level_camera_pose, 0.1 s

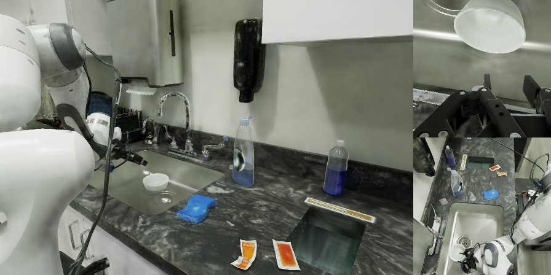R -297 431 1074, 61 62 49, -71 16 69, 44. Camera 422, 0 28 96, 100 1 0
R426608518561562549429516569044

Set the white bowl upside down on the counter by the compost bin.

R427612520562557554426519564044
